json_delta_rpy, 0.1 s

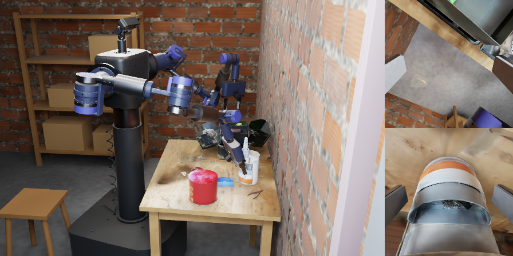R 590 -12 77, 29 23 -93, -60 80 0, 87. L 415 482 236, -5 0 -100, -66 -75 3, 90. Camera 934 -1680 909, -32 88 -34, 94 34 0

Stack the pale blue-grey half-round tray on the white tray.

{"right": {"grip": 1.00}}
